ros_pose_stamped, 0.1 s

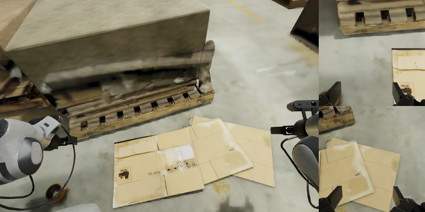R 356 -444 406, 49 -3 -87, -1 -100 3, 88. L 314 520 338, 36 5 -93, 23 -97 4, 88. Camera -15 7 1012, 64 9 -76, 5 -100 -7
right_pose: {position: {x: 0.3564, y: -0.4443, z: 0.4064}, orientation: {x: 0.967, y: 0.000, z: 0.254, w: 0.016}}
right_gripper: {position: 0.0882}
left_pose: {position: {x: 0.3135, y: 0.5197, z: 0.3377}, orientation: {x: -0.977, y: -0.115, z: -0.182, w: 0.003}}
left_gripper: {position: 0.0882}

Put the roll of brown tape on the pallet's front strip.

left_pose: {position: {x: 0.3023, y: 0.5467, z: 0.3184}, orientation: {x: -0.975, y: -0.149, z: -0.164, w: 0.006}}
